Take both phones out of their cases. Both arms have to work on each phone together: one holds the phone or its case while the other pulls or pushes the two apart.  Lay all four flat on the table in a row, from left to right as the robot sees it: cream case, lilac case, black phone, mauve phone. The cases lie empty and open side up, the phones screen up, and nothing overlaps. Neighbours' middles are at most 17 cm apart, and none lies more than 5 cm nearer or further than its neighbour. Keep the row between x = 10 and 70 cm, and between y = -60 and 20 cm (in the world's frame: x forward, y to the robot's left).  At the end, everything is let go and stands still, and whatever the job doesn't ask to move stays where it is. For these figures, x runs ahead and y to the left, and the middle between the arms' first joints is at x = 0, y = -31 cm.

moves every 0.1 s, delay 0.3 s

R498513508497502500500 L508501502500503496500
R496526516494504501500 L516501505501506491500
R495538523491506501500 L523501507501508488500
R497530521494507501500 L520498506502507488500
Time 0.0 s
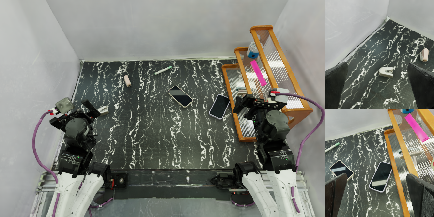C560 R581663355510512599598517488091 L412667348448507585584486553092

R500523521497509502500 L521492504504507486500
R501518521500510503500 L521488503506507484500
R499521525499511504500 L525486504506508482500
R499518521499509503500 L521487504505507485500
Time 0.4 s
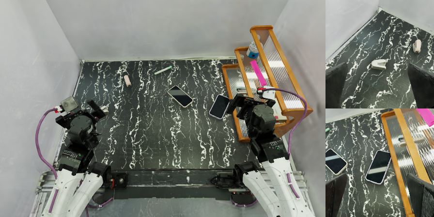C560 R579677360512526596598513484091 L417671350454514588586482547092

R498519522499509503500 L522489505505507484500
R498519522500509503500 L523490505505508484500
R497523525500510504500 L527489506505509482500
R497517521501509503500 L523487504505507484500
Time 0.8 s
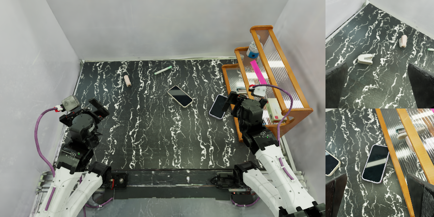C560 R578687366518535592597511477091 L423671351462518591586471541092

R498518521501509503500 L523486505505508484500
R497521521500509503500 L525486505506508483500
R497522525501509504500 L527485506506509481500
R497519521501508503500 L523484505506507484500
